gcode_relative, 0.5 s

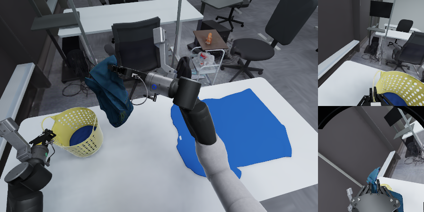R 560 34 479, 66 75 -8, 50 -51 -70, 14. L 550 384 211, 86 24 -44, 32 -94 12, 3. Camera 137 -19 794, 60 -14 -79, -23 -97 0

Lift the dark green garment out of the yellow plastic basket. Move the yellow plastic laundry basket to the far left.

T1 G91 G1 X-7.8 Y-79.4 Z-60.8 A2.8 B2.6 C-2.3 S0.0
T2 G91 G1 X44.9 Y66.8 Z-1.8 A0.0 B0.1 C7.7 S0.0
